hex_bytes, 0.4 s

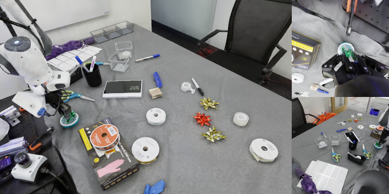R -374 560 531, 1 99 10, -83 -5 56, 30. Camera 611, -4 67 74, 100 6 0

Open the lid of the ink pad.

8048058027FB7FE7F3800
